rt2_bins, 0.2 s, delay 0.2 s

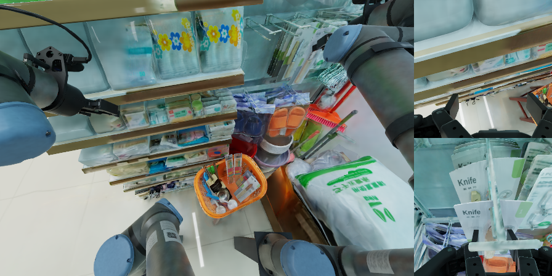R 689 -423 1341, 72 17 -67, 23 -97 -1, 39. L 380 347 1271, 48 0 -88, -1 -100 -1, 88. Camera 70 7 1602, 56 2 -83, 3 -100 -1

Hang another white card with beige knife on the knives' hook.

0 121 127 134 128 128 128 139 128 128 128 128 128 128 0
